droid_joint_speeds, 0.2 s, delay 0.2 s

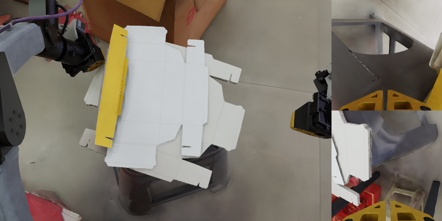R joints -16 110 79 -65 -29 -11, 337 -246 88, 5 50 -87, -11 -86 -50, 0. L joints 10 138 98 -37 34 -22, 499 222 -12, 28 -52 -81, 38 -72 59, 0. Camera 118 7 700, 34 4 -94, 10 -99 0

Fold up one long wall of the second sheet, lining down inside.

[0.01, 0.00, -0.01, 0.03, 0.02, 0.01, 1.00, -0.01, -0.09, -0.16, 0.05, 0.00, -0.01, 1.00]
